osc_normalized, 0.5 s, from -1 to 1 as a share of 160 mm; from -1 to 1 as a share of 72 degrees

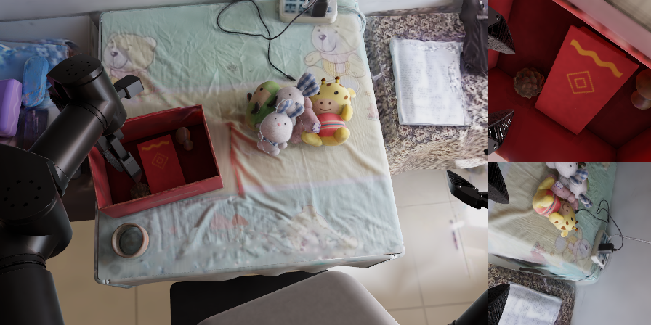R 367 -441 225, 75 32 -58, 38 -92 -2, 92. L 431 280 83, -50 -19 -85, -56 -68 48, 67. Camera 179 25 992, 28 -2 -96, -9 -100 0

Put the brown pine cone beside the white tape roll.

[0.000, 0.000, 0.000, 0.000, 0.000, 0.000, -1.00, -0.159, -0.057, -0.245, -0.001, 0.002, -0.001, -0.48]
